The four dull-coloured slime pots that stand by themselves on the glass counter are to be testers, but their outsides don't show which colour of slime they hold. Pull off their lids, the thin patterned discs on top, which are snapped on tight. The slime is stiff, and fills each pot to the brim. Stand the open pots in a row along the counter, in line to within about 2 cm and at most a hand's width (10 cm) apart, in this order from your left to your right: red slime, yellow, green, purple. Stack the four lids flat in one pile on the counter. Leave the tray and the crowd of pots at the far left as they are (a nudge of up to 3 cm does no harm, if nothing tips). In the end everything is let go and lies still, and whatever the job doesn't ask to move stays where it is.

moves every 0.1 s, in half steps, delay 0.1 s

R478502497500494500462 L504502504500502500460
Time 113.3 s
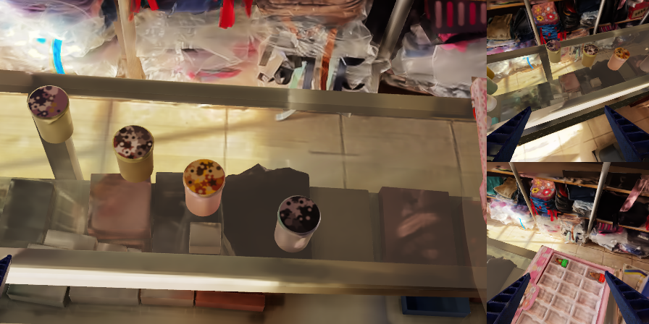C560 R624646368475559576595501530104e655646273 L444648311529560575594496467104e448604199

R458504495500488500462 L509506511500504500460
R423508491500480500475 L516510520500508500474
R402510491500474500494e496496516 L519512524500510500493
R381512488500468500500e493496523 L523514529502512502500
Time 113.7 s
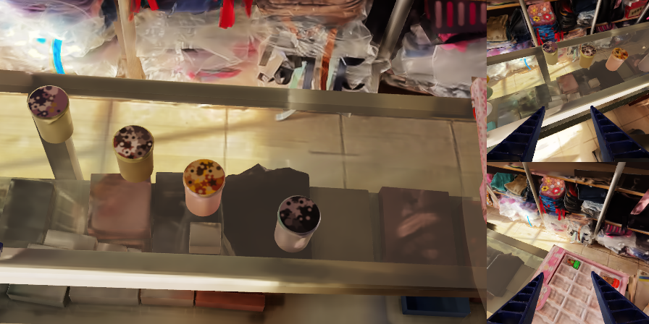C560 R613647367468560573592501540067e654647275 L446649314532560574593495463064e446604202

R373514485500466500500 L527516531502514502500e472518531
R363512484502464500500 L528516533500514500500e470520535
R365512484502464500500 L528514533500514500500
R365512484500464500500 L526514533500514502500
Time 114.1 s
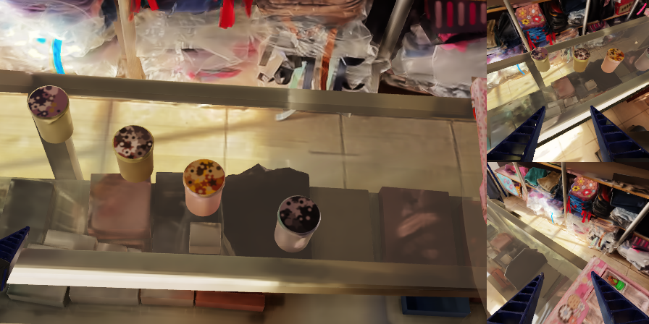C560 R587650364451559564580501561067e650647282 L451652320538560571589497455064e440606208

R367514485500464500500 L526516533500514502500
R367514485500464500500 L526516533502512500500
R367514485500464500500 L526516533502512500500e477514540
R367514485500464500500 L526516533500514502500
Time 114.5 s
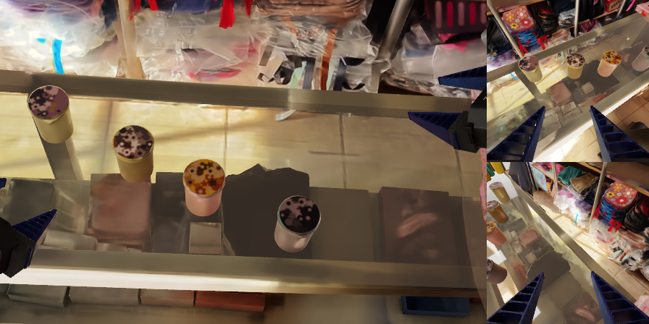C560 R560653361436559549561501579067e640648293 L457655327544559567584498447064e434606216

R369514485500464500500 L526516533500514500500
R369514485500464500500 L524516533500514500500
R369514485500466500500 L526516533500512500500
R369516483500466500500 L526514533502512502500e482514548
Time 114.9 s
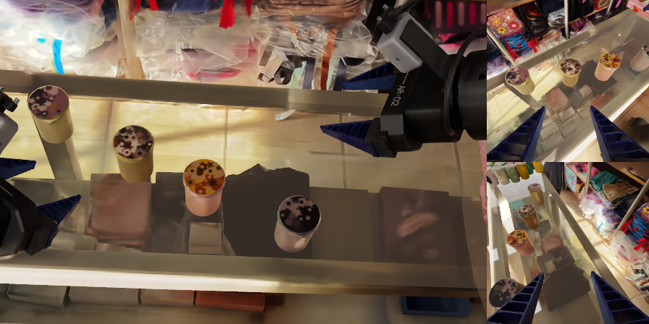C560 R533655358425559532539500592067e625647304 L462658334550560563579498438064e430607226

R369516483498464500500 L529516531500514502500e486518549
R369516485498466500500 L528516533500514500500
R371516487500466498500 L526516535502514500500
R387516487500470498500 L523514531500512500500
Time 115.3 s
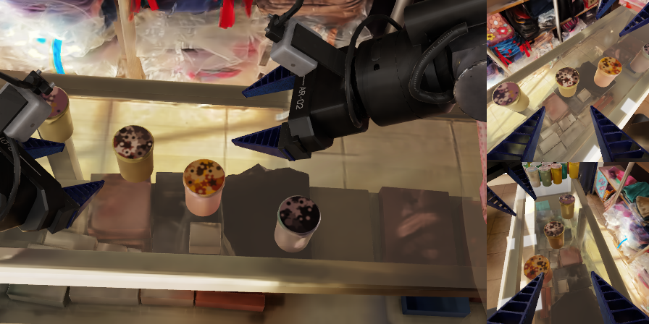C560 R506658354420558512514500599067e608643311 L468661341556560558572500431064e427609236

R402512491498476500500e430448528 L519512526500510502500
R430510494498482500500e455452523 L514508520500506500500e499526526
R452510498500488498500 L511506513500504500500e502536516
R476508499500494498500 L505502507
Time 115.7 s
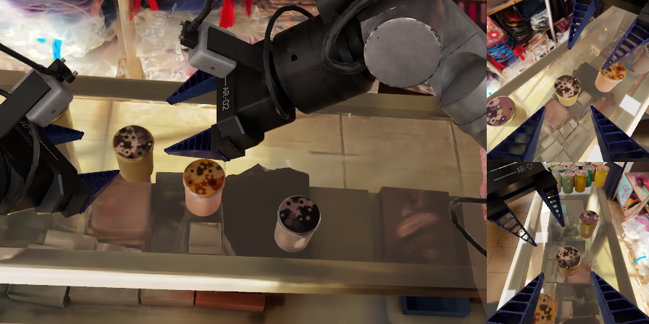C560 R487660352419558498498500600067e594635316 L471664345559560554568500427064e425611243

R492502499
hold
hold
hold
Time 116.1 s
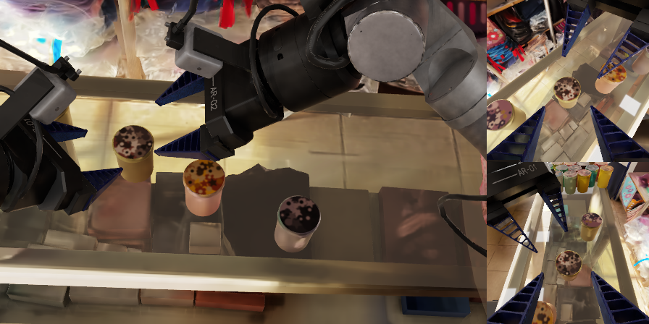C560 R485660352419558497496500600067e591633316 L472664346559560554567500426064e426613244

R496514500 L507520507
R490526501 L517540514
R484536500 L524556519
R480538502e494492503 L526560521e509552527
R476536499e491486505 L528562523e513562528
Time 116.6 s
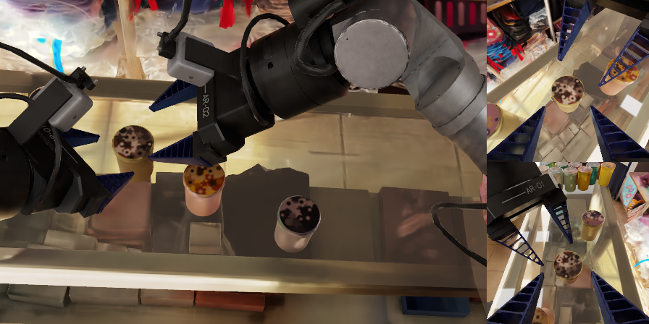C560 R483665352419558496496501600067e590634316 L475672349559560554568501426064e426616248

R475534503 L531558526
R480524500 L522540521
R486514498 L515524512
R494506501e501486506 L507510507
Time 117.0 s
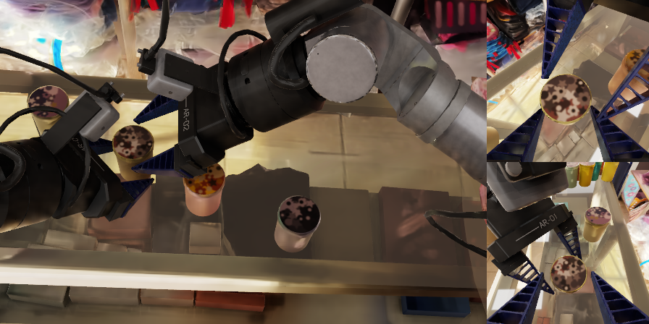C560 R478671352419559496496501600067e587632316 L480683353559560554567500426064e428626252

R496502500e505486509 L504504502e504512500
R504502504
hold
hold
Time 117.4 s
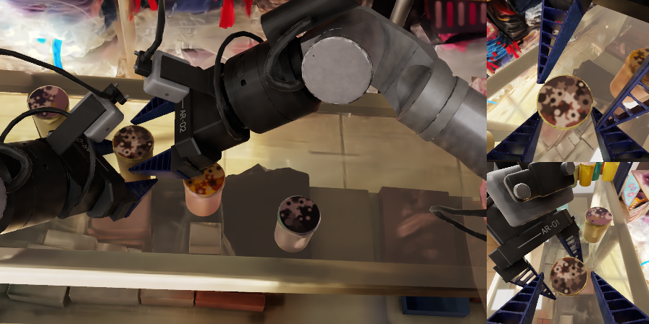C560 R478671352419559496496500600067e587631317 L481684353559560554567500426064e429627253

hold
hold
R500500500500500500460 L498498500500500500460
R500500500500500500460 L500500500500500500460
R500498500500500500460 L500500500500500500460
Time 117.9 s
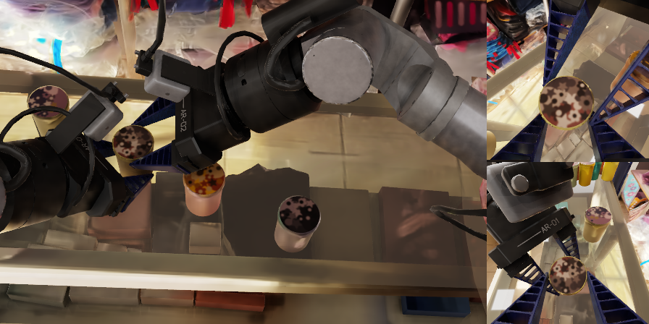C560 R478671352419559496496500600051e587631317 L480683354559560554567500426046e429627253

R500498500500500500460e507484509 L500502498500500500460
R500492500500500500460e509478511 L500502498500500500460
R500488500502500498460 L500500500500500500460e506514497
R502476500 Le506516497
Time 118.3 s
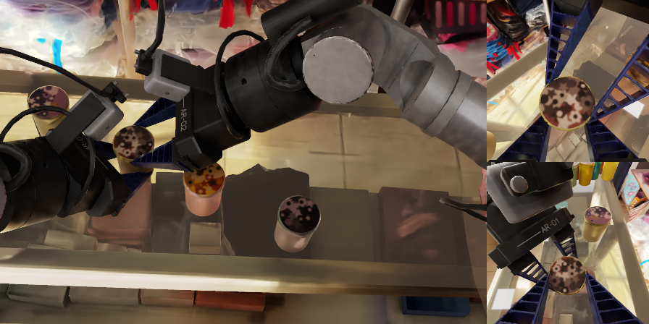C560 R478671352420559497496500600048e589628318 L481683354559560554567500426041e429628253

R506468501
R532466502 L494506499
R562476503
R566488502e571496510
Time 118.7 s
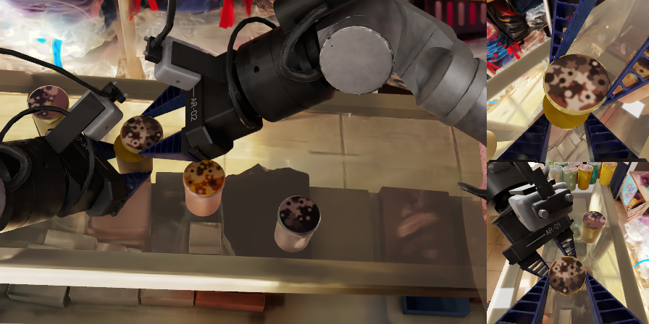C560 R483665352420559497496499600048e593627320 L480683354559560554567500426041e429629252

R557494498e562496505
R532502498
R511504495
R501500494
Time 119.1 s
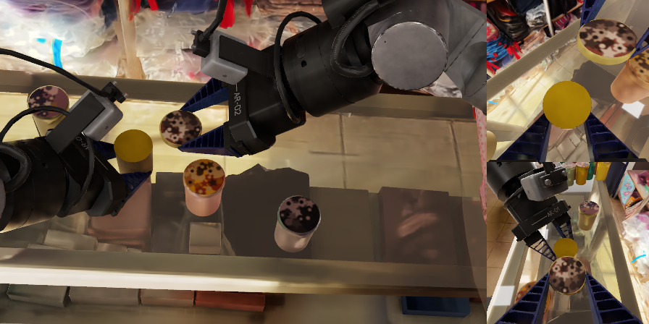C560 R492664353419559497496499600048e603626321 L480683354559560554567500426041e430629252

hold
hold
hold
hold
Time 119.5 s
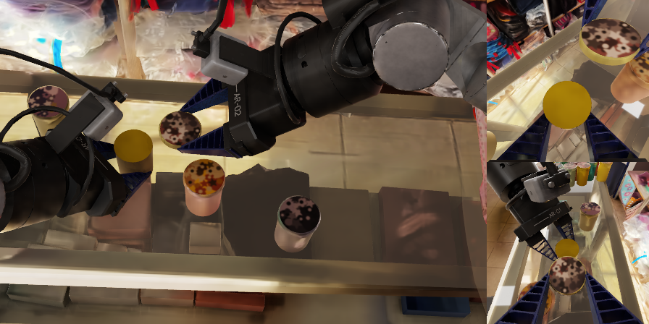C560 R492663352419559497496500600048e603626321 L480683354559560554567500426041e430629252

hold
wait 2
R516500498 L500494504
R534500498 L501490508
R559504495500504500490 L500482518500488500490
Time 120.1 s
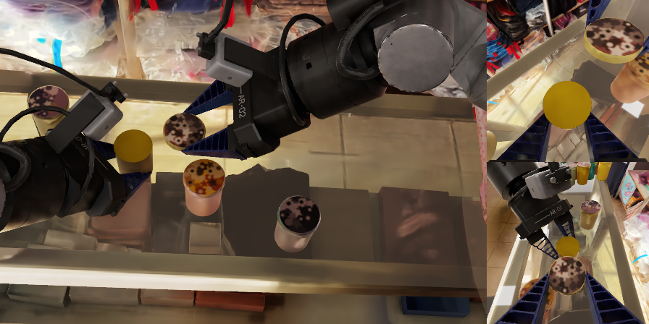C560 R494664352419559497496500600048e606627320 L480683354559560554567500426041e429629252

R576502491500506502490 L501476528502476498490
R590512490500508502490 L506474533502466498490
R598518489500510500490 L506482531500460500490
R559514491500506500490 L514482520502476500490
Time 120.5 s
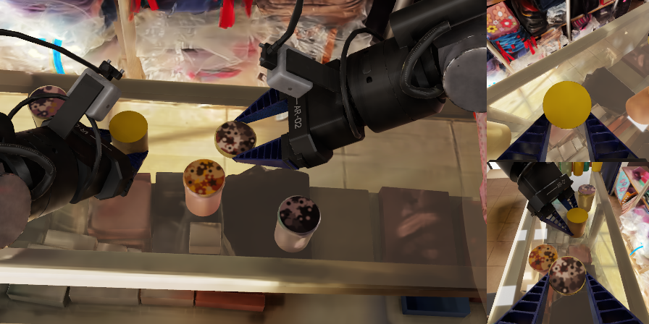C560 R511666351419559501502501600048e621630317 L478680359546561565582500442041e428626253

R555520492502508500490e550524468 L515486526504472498490
R575532493502510502490 L508490539502458498490
R596550491498512500490 L514494540502460498490
R592552490500510500490 L513496542504466498490
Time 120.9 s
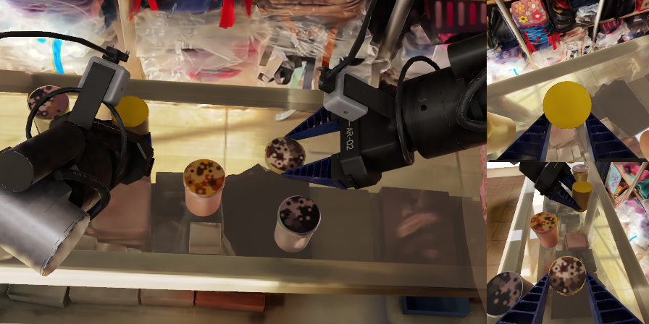C560 R528673349420559507510501600048e637634307 L478680366523561576595501470041e432634256

R574546490500508500490 L514506532502482496490
R557542493500506500490 L514510522
R535528496 L502510514
R524524499 L505506511
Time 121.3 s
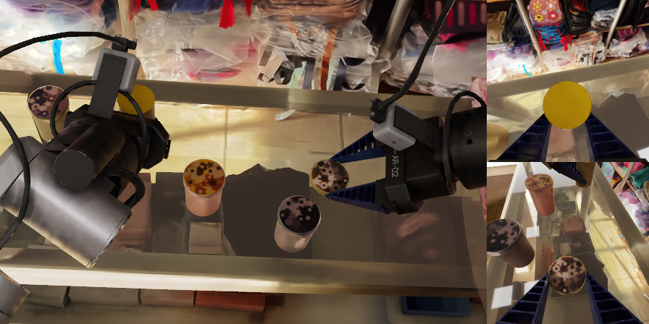C560 R540681348420559510513500599048e646636299 L479683371518561577598500478041e437643260

R512514501 L505500507e508512503
R508510503 L506500505
R504502502
hold
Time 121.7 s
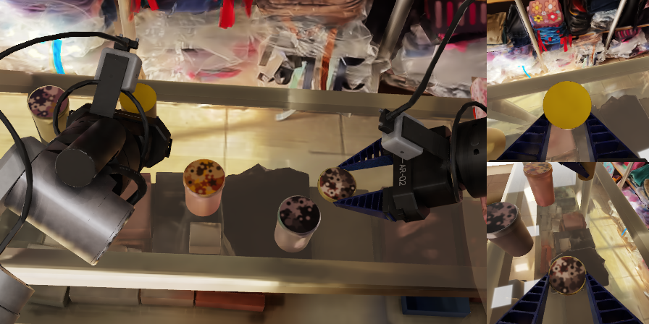C560 R542684347420559511513500599048e647637297 L480683372518560578597500478041e438644260

Re496508496
Re496508496
hold
hold
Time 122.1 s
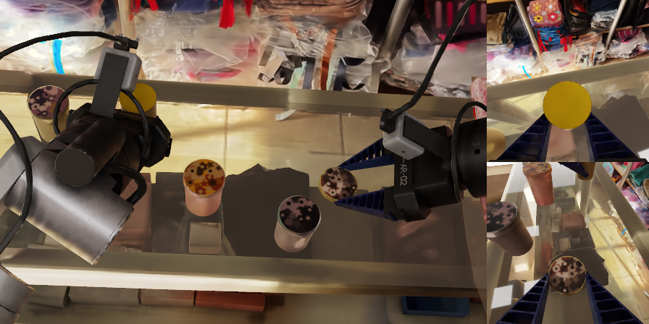C560 R543684347420559511514500599048e647638296 L480683372518560578597500478041e438644260

hold
R500500502500500500519 L502498500500500500523
R500498502500500500519 L502498500500500500523
R506480499500500500516 L499486492500500500520
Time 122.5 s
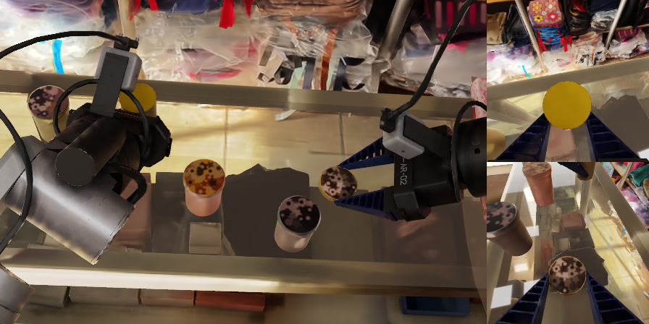C560 R543684348420559511514500599063e647637297 L480683372518560578597500478059e438644260

R514462498 L496472483
R484436502 L491450473
R447422504500498500500 L490438465
R409410506502492502500 L486422464502508502500
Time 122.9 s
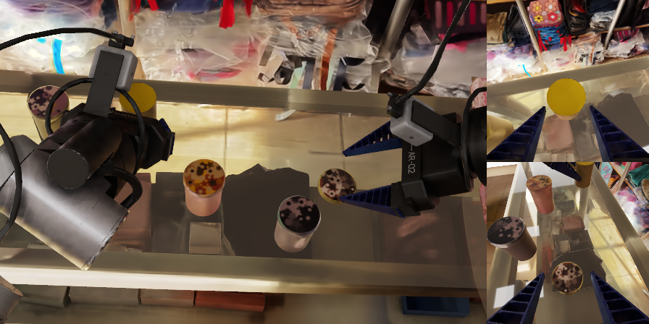C560 R539673348420559511514501599065e645634301 L479675367518561577597499478063e434638256

R397416506502492500500 L482416464502516502500
R382434509502494500500 L446442478504522502500e467424452
R374452510502494500500e386490561 L415476486502524500500e476432447
R368478509500492500500e374496548 L388498491500520500500
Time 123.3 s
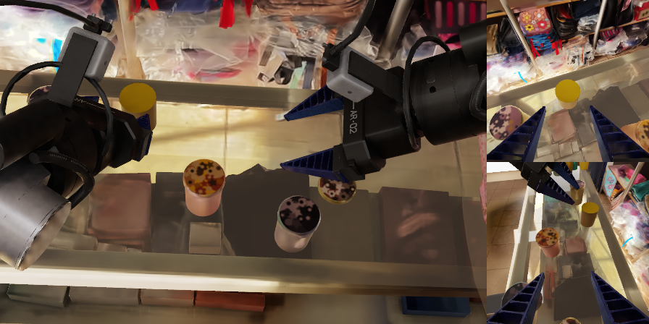C560 R516659350419558507509500600065e628630314 L471664360532560573592499461063e428626250

R364492510500494500500 L392500494500522502500
R423502507 L428502498500512500500
R437500507 L440504499500506500500
R422502511498498498500 L440510493500512500500
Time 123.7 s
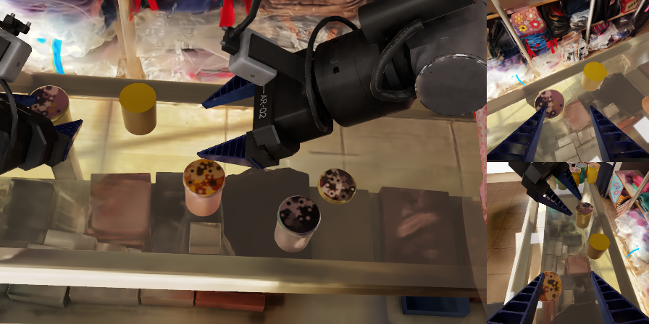C560 R496659352419558506507500600065e608629319 L456665359540560569586500449063e427622247

R421498501 L444512500500508500500
R449500506 L462514502
R477504505 L486508500
R492502501 L496504500
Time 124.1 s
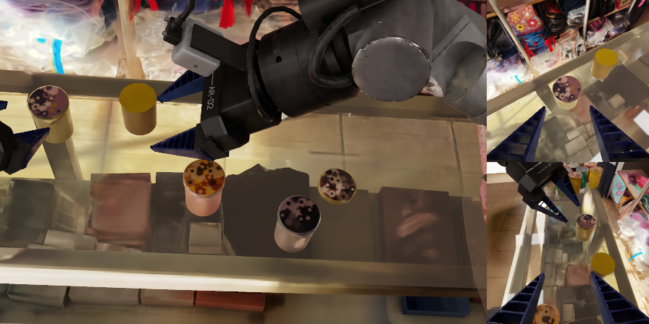C560 R485658352419559504505501600065e598626320 L448667359543560567584500446063e428624248

hold
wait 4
L509522513
L517544526502502500500
L522564533
